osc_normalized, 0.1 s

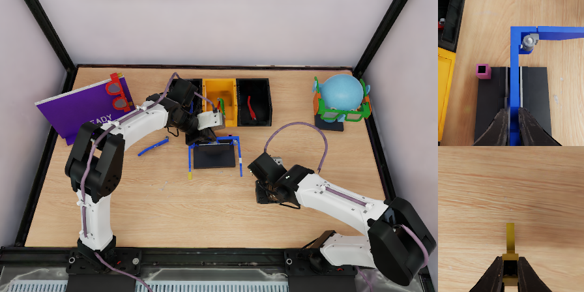R 195 -166 62, 32 3 -95, 7 -100 -1, 11. L 359 5 109, 4 -64 -77, -100 -6 0, 9. Camera -164 -6 964, 50 -1 -87, 0 -100 1

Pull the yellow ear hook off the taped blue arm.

[0.127, -0.003, -0.028, 0.003, -0.165, -0.006, 1.00, 0.003, 0.002, -0.003, 0.004, -0.002, 0.002, 0.53]
